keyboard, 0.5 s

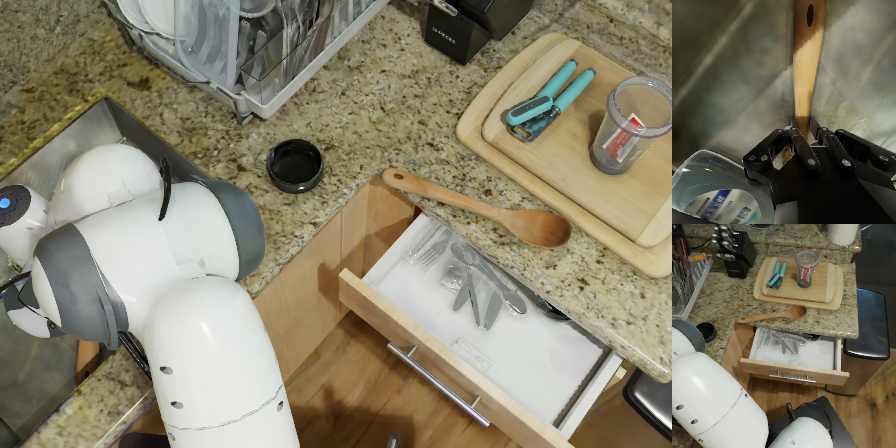R -446 1187 457, 0 100 0, -99 0 -14, 29. Camera 1199, 0 89 45, 100 0 0

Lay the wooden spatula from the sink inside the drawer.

> d3 r44 x29
